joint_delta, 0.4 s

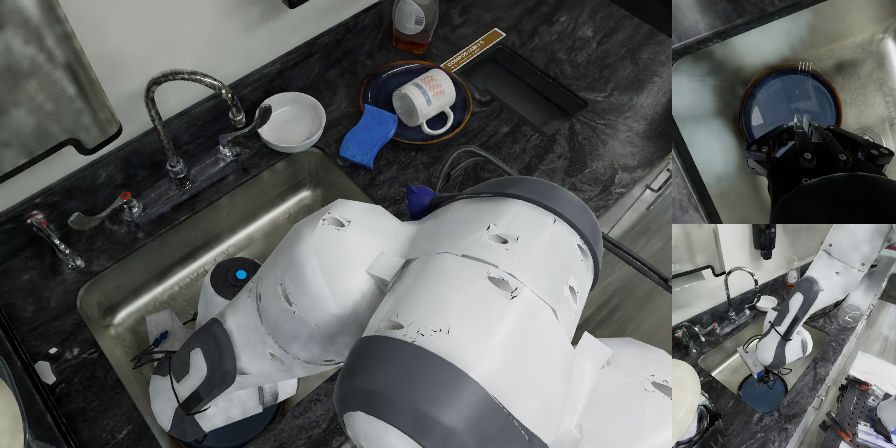R joints 2 27 17 -137 29 171 96, 493 181 -68, 9 25 -96, 94 -34 0, 11. Camera 173 177 855, 40 -31 -86, -62 -79 0

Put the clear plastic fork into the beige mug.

R506483496482500495514489
